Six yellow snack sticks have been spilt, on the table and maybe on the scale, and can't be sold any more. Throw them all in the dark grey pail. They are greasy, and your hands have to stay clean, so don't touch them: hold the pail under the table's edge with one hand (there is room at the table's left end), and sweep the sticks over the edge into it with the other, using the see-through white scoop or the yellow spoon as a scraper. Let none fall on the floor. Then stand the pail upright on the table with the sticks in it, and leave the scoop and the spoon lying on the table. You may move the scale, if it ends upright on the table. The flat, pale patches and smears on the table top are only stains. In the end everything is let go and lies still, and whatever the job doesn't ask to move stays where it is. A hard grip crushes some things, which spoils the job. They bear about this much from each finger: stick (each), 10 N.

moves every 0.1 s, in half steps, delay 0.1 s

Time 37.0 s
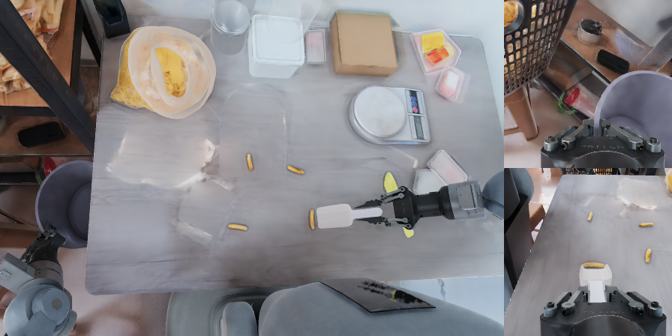C573 R590699280428569495493499600024e689597223 L413740278473576558571475565010e426618170

R476506496
R470502496
R468502494
R468502494
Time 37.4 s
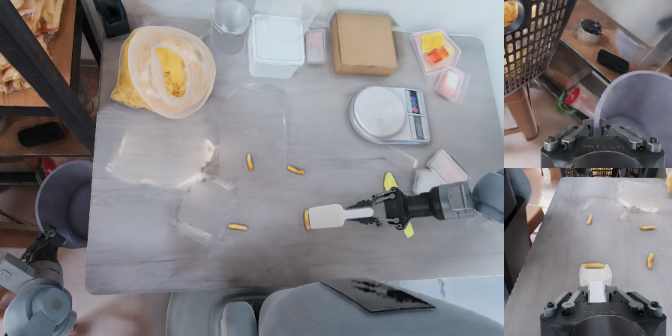C573 R585701280427568495493499600024e689597228 L413740278473576558571475565010e426618170

R475500492
R475500492
R470502494e496492528
R469502492e496492532
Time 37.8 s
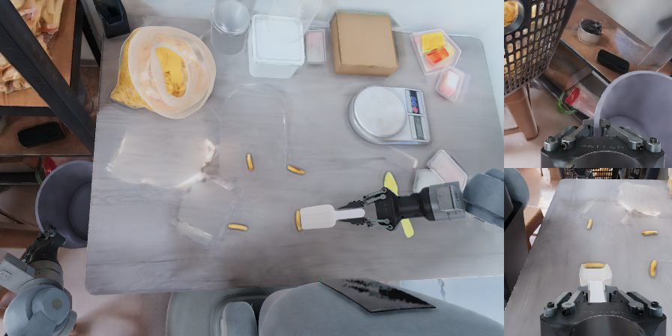C573 R580701279427568495493500600024e689598231 L413740278473576558571475565010e426618170

R472500496
R470498496
R472498496
R472500494
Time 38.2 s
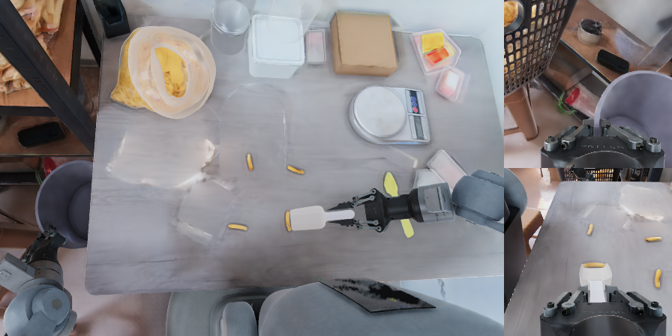C573 R574701279427568495493500600024e688597237 L413740278473576558571475565010e426618170

R472502494
R470500494500502500490
R470500494
R469500492
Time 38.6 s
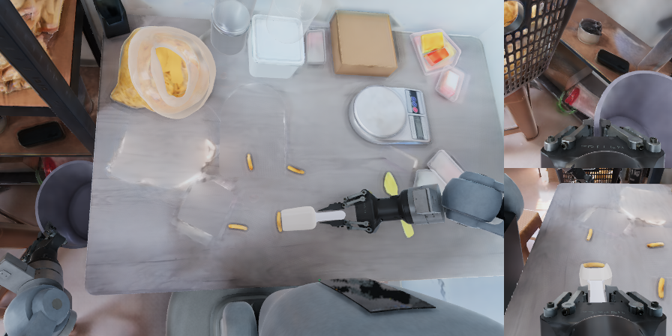C573 R568701278427568496494499600024e687598242 L413740278473576558571475565010e426618170

R472500494
R472500494
R472500494498502500490e489494535
R470500494e487494537
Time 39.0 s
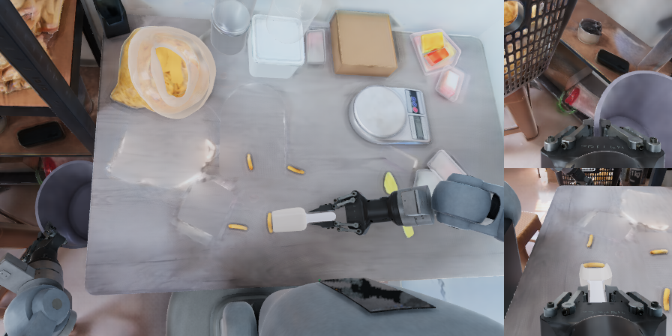C573 R563701277427568496495500600024e685598247 L413740278473576558571475565010e426618170

R472500496500502500490
R470500496
R473500492
R472500494500502500490
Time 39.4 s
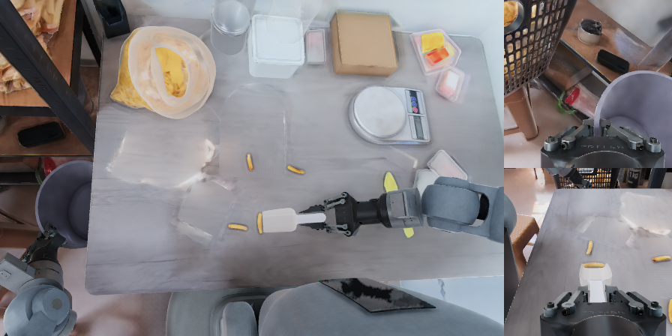C573 R557701277427568497496500600024e683598254 L413740278473576558571475565010e426618170

R472502494
R471500492498502500490e481498539
R470500494e479496540
R470500494500502498490
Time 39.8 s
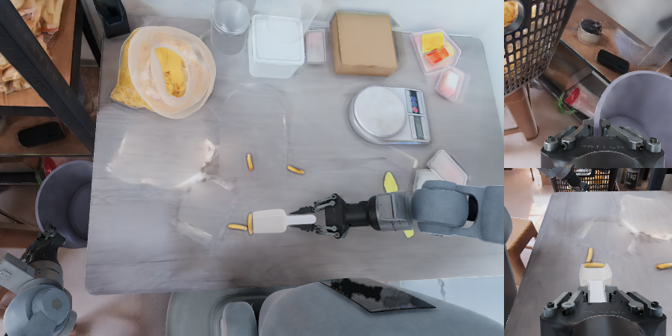C573 R552701276427568499498500600024e680599260 L413740278473576558571475565010e426618170

R474500496
R473500492500502502490
R472502496500504500490
R470502494498504500490e475500538
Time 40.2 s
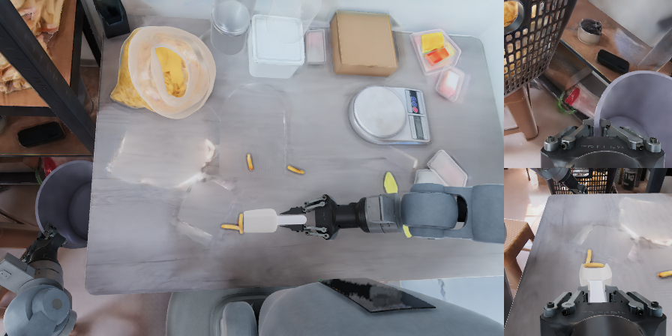C573 R546701276427569501500499600024e676600266 L413740278473576558571475565010e426618170

R468498496e473498542
R472500496500502500490
R476500496
R474500494500504500490
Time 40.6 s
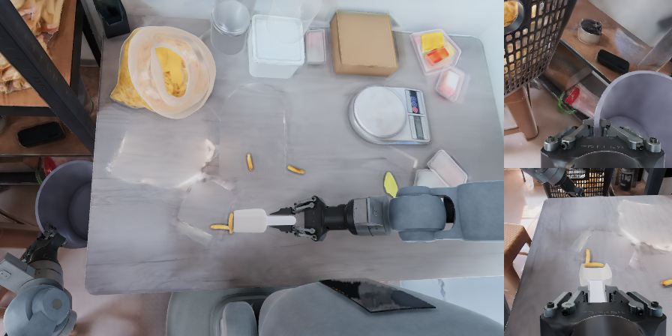C573 R540701276427568502503499600024e671600274 L413740278473576558571475565010e426618170

R470500498e469500538
R468500496e463496543
R472500500500500500490
R472502502500504500490
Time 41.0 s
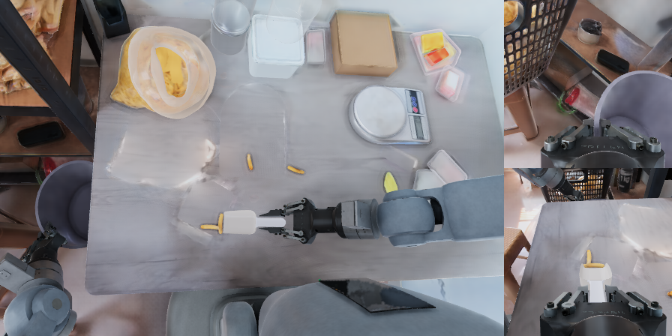C573 R534700275427568504504499600024e666601280 L413740278473576558571475565010e426618170

R476502500
R474502498e467498532
R472502504e461494537
R471502506
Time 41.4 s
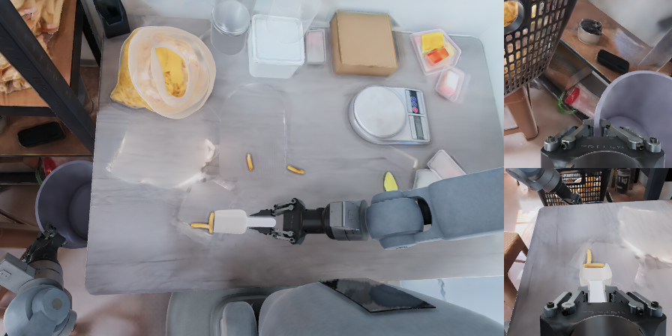C573 R529701275427568505506500600024e660603285 L413740278473576558571475565010e426618170

R473502506500502500490
R472502504
R476502502e464496527
R476502504500502498490e460492529
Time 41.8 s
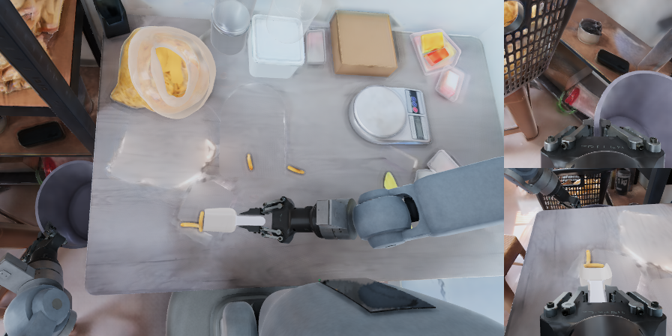C573 R523700276427568505507500600024e654603290 L413740278473576558571475565010e426618170

R473502506
R472500504
R471502506
R471502506e460498523
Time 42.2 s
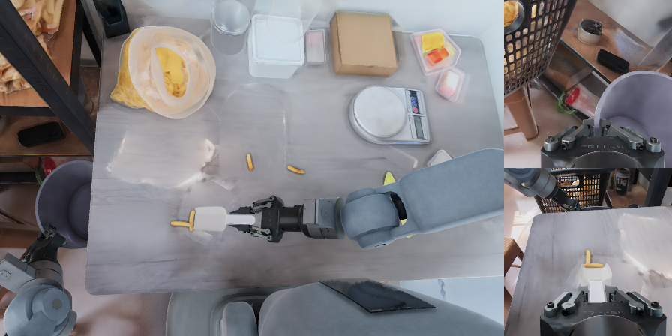C573 R517700277428569506507500600024e646603295 L413740278473576558571475565010e426618170

R474502504500502500490e460492523
R475502506
R473502506
R471502508
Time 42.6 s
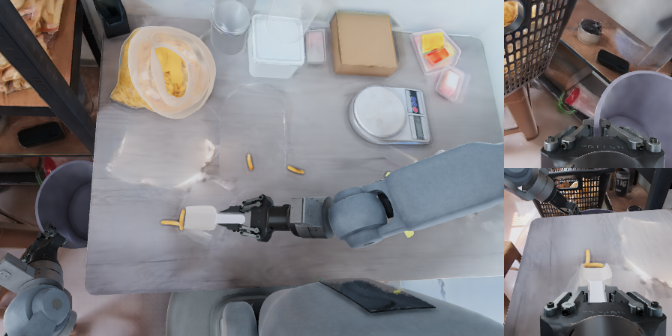C573 R512700277428569506508500600024e640603299 L413740278473576558571475565010e426618170

R471502506
R471502506e458492519
R474502504e459488517
R475502508
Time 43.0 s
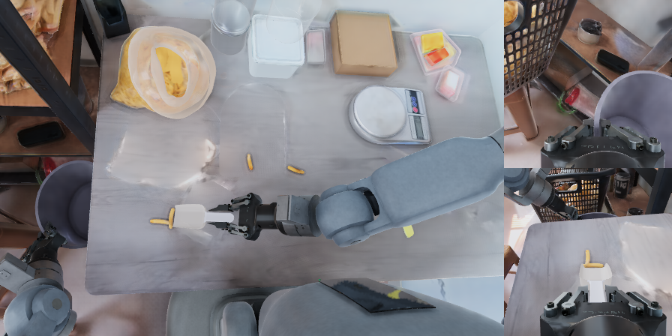C573 R506700278427569506508500600024e634603301 L413740278473576558571475565010e426618170

R473502508
R469500508
R469502506
R471502508
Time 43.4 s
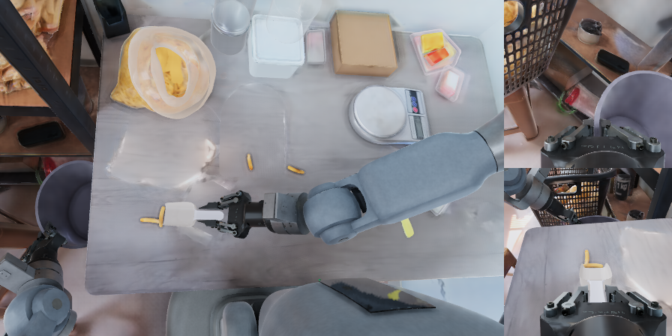C573 R500700279428569506508500600024e627603304 L413740278473576558571475565010e426618170

R475502506e471500508
R475502506e471500508
R471500508
R469500510
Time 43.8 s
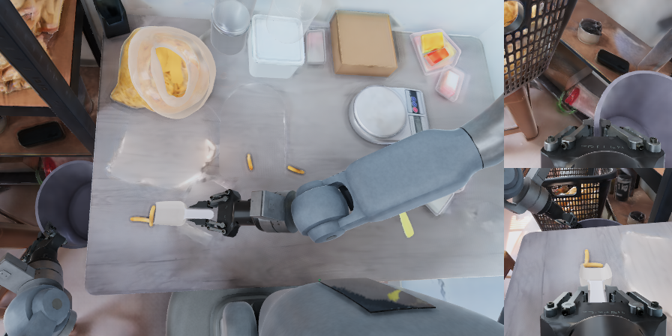C573 R496701280428569506508500600024e623603305 L413740278473576558571475565010e426618170

R469502506
R471502506
R473502506
R473502506
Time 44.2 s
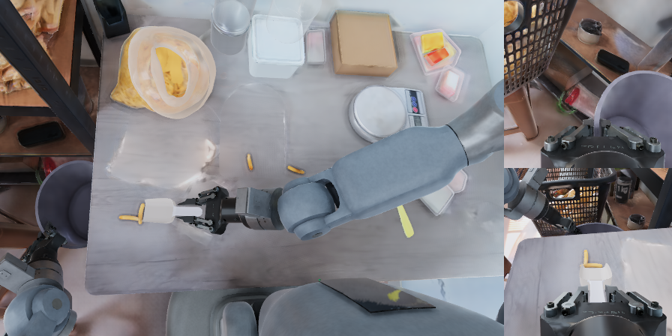C573 R490700281428569506508500600024e617605306 L413740278473576558571475565010e426618170

R473502506
R469500506500498500490
R469502506
R469502506e482518501
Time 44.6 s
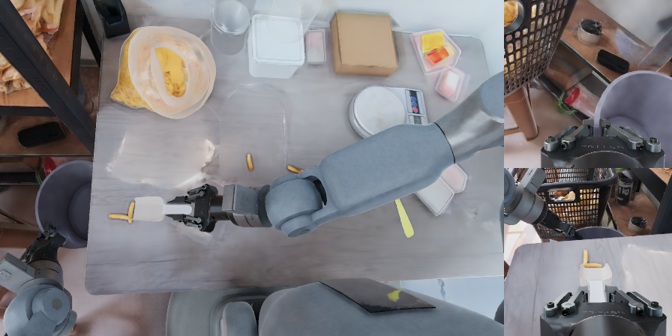C573 R484700282427569505507500600024e613606306 L413740278473576558571475565010e426618170

R476502504e488520499
R474502504
R471502506500498500490
R469500506
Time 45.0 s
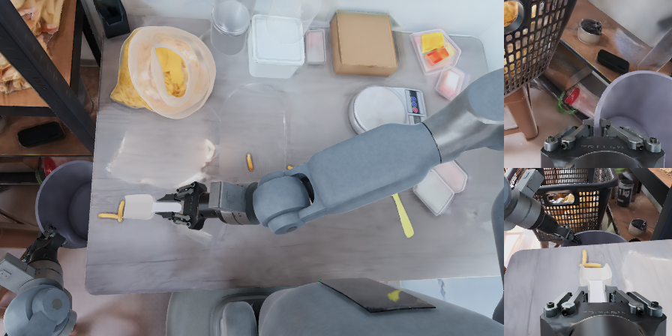C573 R478701283427569505506500600024e609608307 L413740278473576558571475565010e426618170

R469500508
R469502506500498500490
R474502504
R473502506500498500490e486516499
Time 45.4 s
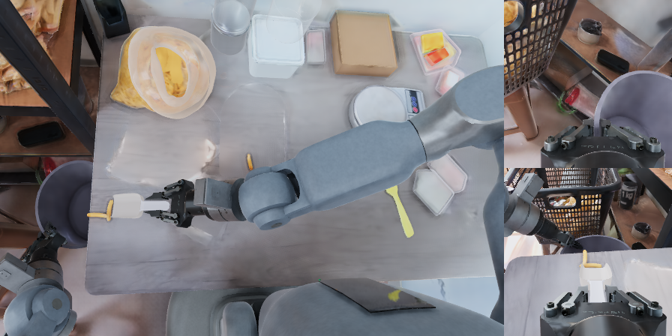C573 R473701284427569504505499600024e604609307 L413740278473576558571475565010e426618170

R472502504e484518497
R469502506498498500490
R469500506
R477500506500498500490
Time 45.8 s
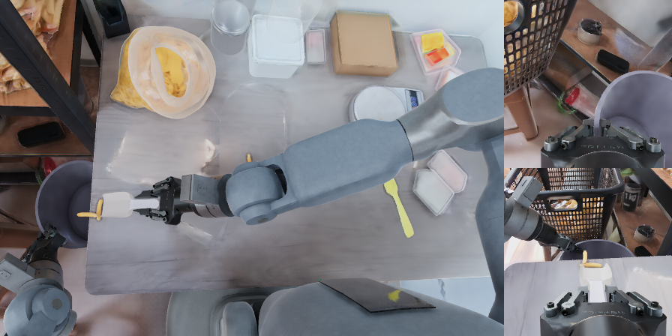C573 R467701284427569502503500600024e601611307 L413740278473576558571475565010e426618170

R478502504
R473502506500496500490
R472500504
R473500506500498500490
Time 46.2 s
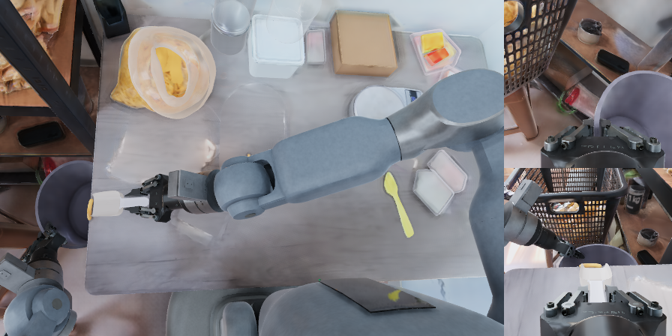C573 R463701285427569501500499600024e597612306 L413740278473576558571475565010e426618170

R480502500
R484490503
R486480501
R482474501500498502490
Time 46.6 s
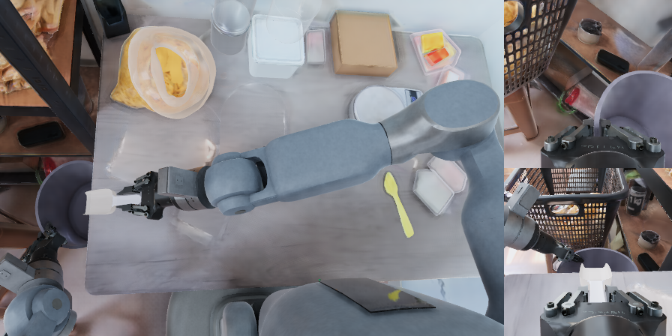C573 R459699286427569500499499600024e597618305 L413740278473576558571475565010e426618170

R492474499
R502474502
R506470500e497450510
R504474500e491446511
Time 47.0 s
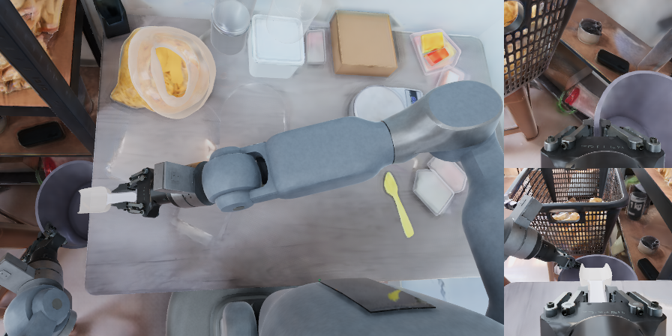C573 R458693286427568499499501600024e598617305 L413740278473576558571475565010e426618170

R502488500
hold
hold
hold
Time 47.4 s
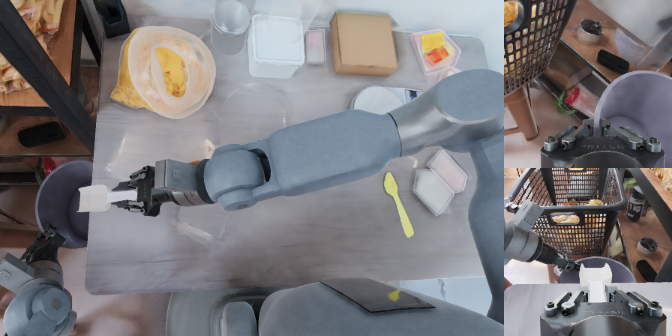C573 R458692286427568499498499600024e598612306 L413740278473576558571475565010e426618170

hold
R506500504e504500500
R520502522e522496502
R543504545e546492502
R567504569502504498490e570488501
R590504581e591486497
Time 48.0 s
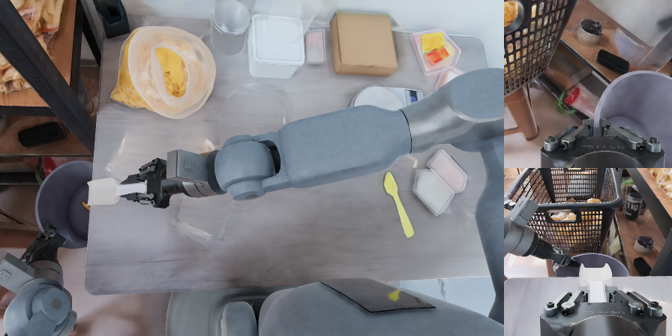C573 R464692292427568499498500600024e604611306 L413740278473576558571475565010e426618170

R610504587504504500490e609482490
R631504592504504498490e622478479
R650502586e631474468
R662496581504504496490e636472452
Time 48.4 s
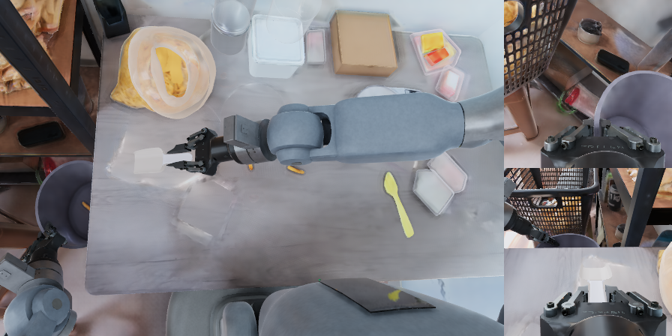C573 R488693309427569502500498600024e627607303 L413740278473576558571475565010e426618170

R677498568504504494490e639472437
R683494546500502496490e636472422
R688494533500504494490e630472408
R687494515501504492490e620476397
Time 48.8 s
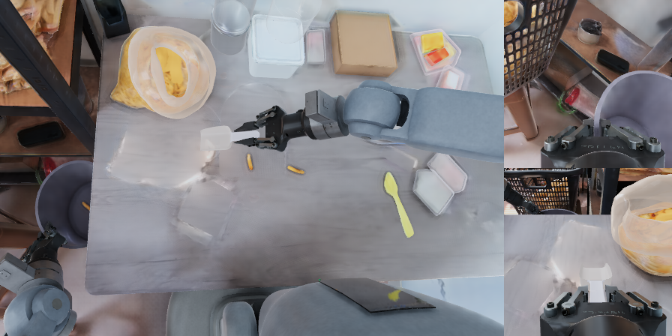C573 R530692323430572505502495600024e657601286 L413740278473576558571475565010e426618170

R679494494499502492490e607480388
R668496481498502494490e591482385
R655496470496502494490e577486384
R639498461497504492490e563490387
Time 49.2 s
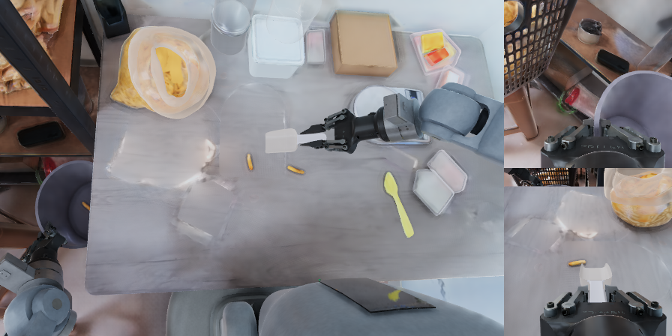C573 R562692320434575504502496600024e676597266 L413740278473576558571475565010e426618170

R620498459496504494490e548494395
R598498455496502496490e535496408
R579500462496502496490e524498424
R554500470e516500445
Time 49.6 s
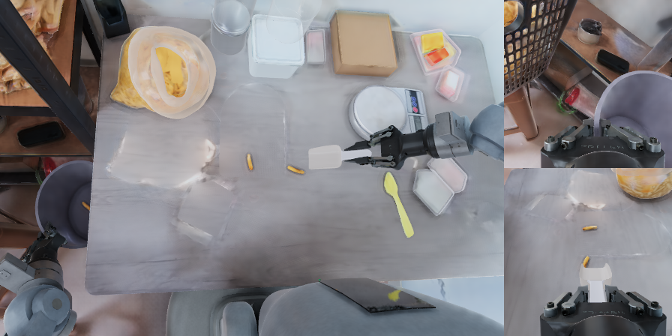C573 R586692312438578503504499600024e685596246 L413740278473576558571475565010e426618170

R529498482e508500469
R513498493e503500488
hold
hold
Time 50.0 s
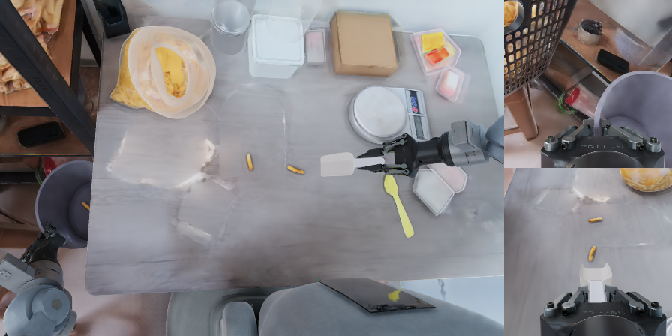C573 R591691308438578503504500600024e687596240 L413740278473576558571475565010e426618170

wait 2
R498512500500500504490
R496524502499500508490
R498534500497502510490
R500528500497502510490
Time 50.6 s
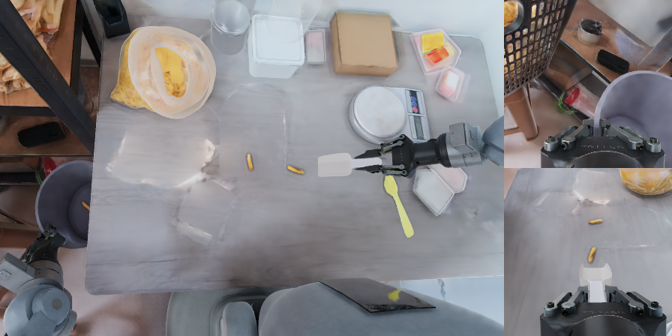C573 R590694309435576503504499600024e687596241 L413740278473576558571475565010e426618170

R496526500499500508490
R490526503499500508490
R486528501499502510490
R490526501499502508490
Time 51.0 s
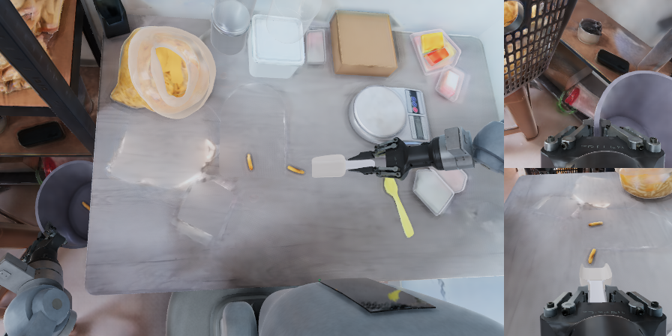C573 R588698309429571503504500600024e686598244 L413740278473576558571475565010e426618170

R484518499
R476506502
R472502500
R470502500e492492525
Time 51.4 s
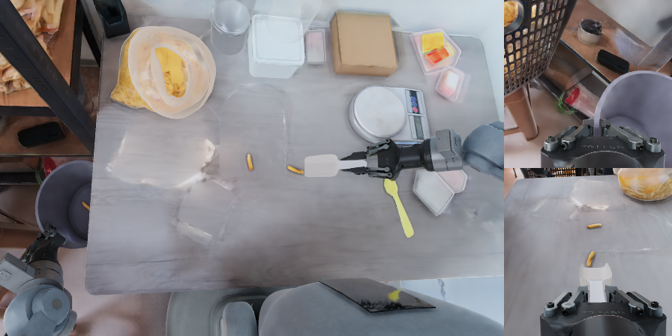C573 R585701309428569503505500600024e685598248 L413740278473576558571475565010e426618170

R468502500498502502490e490490527
R474500500
R476500500
R472500502
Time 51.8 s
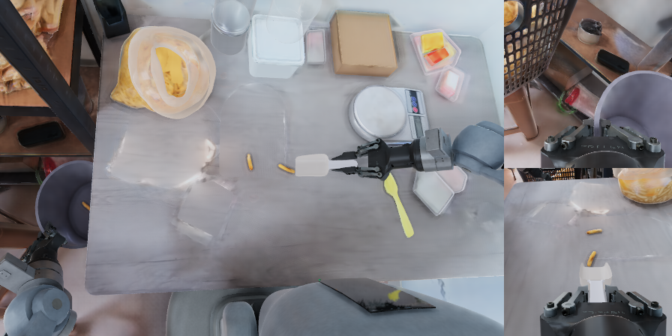C573 R579701310427569504506501600024e683598252 L413740278473576558571475565010e426618170

R468500501
R468500501
R470500502
R474500500
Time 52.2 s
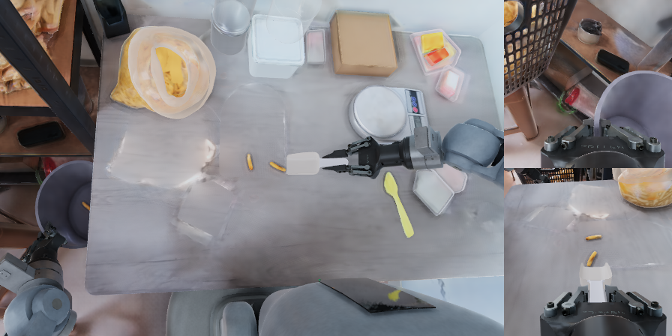C573 R573701311427569504506501600024e682598256 L413740278473576558571475565010e426618170

R474502500
R470502502500498500490
R468500501e483494533
R470500502500498500490e483492533
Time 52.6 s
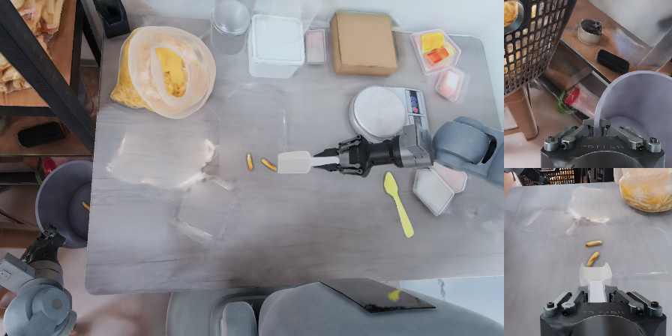C573 R568701311427569503505501600024e680598260 L413740278473576558571475565010e426618170

R472500504
R474500504500496500490
R476500504
R473500506500496500490
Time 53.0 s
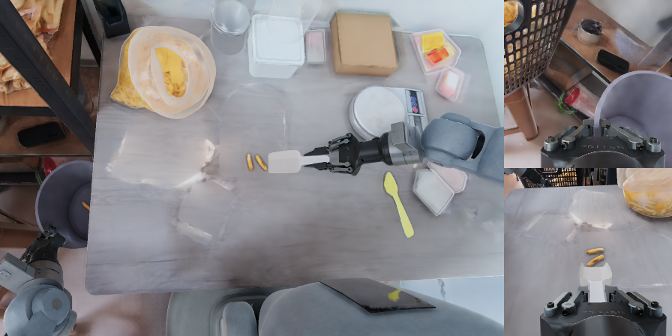C573 R561701312427569502502500600024e676598267 L413740278473576558571475565010e426618170

R471502506500494500490
R471502506500494500490
R473502506498494498490
R476502504
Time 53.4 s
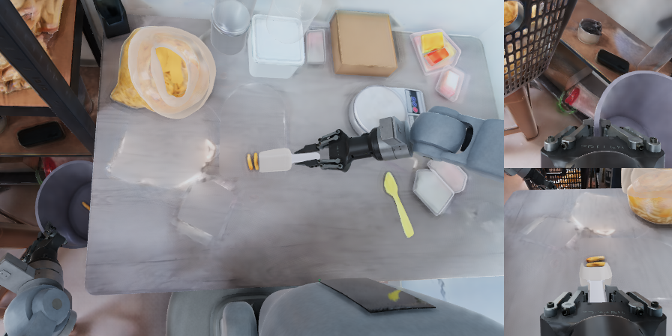C573 R556701312427569499498500600024e673598271 L413740278473576558571475565010e426618170

R473502506500496500490
R473502506500494500490
R472502504500494500490
R472500504500494500490
